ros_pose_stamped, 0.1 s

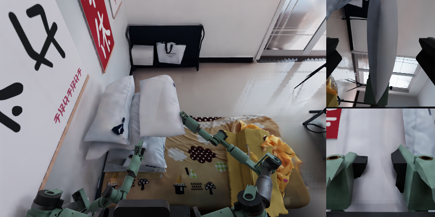R 695 -166 628, 72 69 2, 2 1 -100, 16. L 438 64 623, 96 -26 -5, 7 8 99, 71. Camera -109 -61 1609, 65 0 -76, 0 -100 0
right_pose: {position: {x: 0.6950, y: -0.1661, z: 0.6280}, orientation: {x: -0.644, y: 0.275, z: -0.283, w: 0.656}}
right_gripper: {position: 0.0158}
left_pose: {position: {x: 0.4380, y: 0.0644, z: 0.6228}, orientation: {x: 0.554, y: 0.467, z: 0.393, w: 0.567}}
left_gripper: {position: 0.0714}

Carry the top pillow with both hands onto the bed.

right_pose: {position: {x: 0.6950, y: -0.1662, z: 0.6278}, orientation: {x: -0.644, y: 0.276, z: -0.282, w: 0.656}}
right_gripper: {position: 0.0000}
left_pose: {position: {x: 0.4381, y: 0.0642, z: 0.6232}, orientation: {x: 0.553, y: 0.467, z: 0.393, w: 0.567}}
left_gripper: {position: 0.0704}
